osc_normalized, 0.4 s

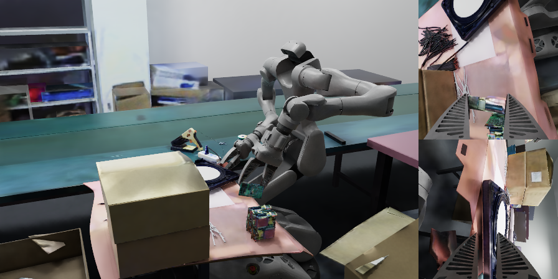R 327 -32 32, 86 38 -34, 31 14 94, 38. L 397 406 145, 40 -18 -90, -88 19 -43, 79. Camera 1006 1629 822, -32 -88 -34, -94 34 0

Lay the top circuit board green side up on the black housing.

[0.000, 0.000, 0.000, 0.000, 0.000, 0.000, 0.33, 0.037, -0.372, 0.070, 0.303, -0.407, -0.459, 0.37]
